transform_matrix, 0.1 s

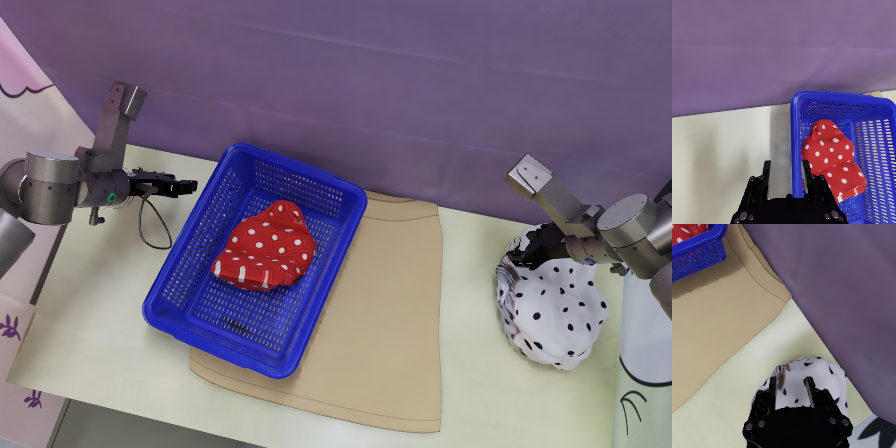R 492 -203 149, 19 31 -93, 84 -54 0, 40. L 460 360 155, 49 -31 -81, -14 -95 28, 40. Camera 113 7 1063, 35 9 -93, 25 -97 0
right matrix: 0.503 0.843 0.192 0.492 0.784 -0.538 0.308 -0.203 0.363 -0.004 -0.932 0.149; gripper: 0.040
left matrix: 0.860 -0.139 0.491 0.460 0.024 -0.950 -0.311 0.360 0.510 0.279 -0.814 0.155; gripper: 0.040

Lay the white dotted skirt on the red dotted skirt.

right matrix: 0.507 0.840 0.193 0.495 0.783 -0.542 0.304 -0.226 0.360 -0.003 -0.933 0.148
left matrix: 0.860 -0.139 0.491 0.460 0.024 -0.950 -0.311 0.359 0.510 0.279 -0.813 0.155
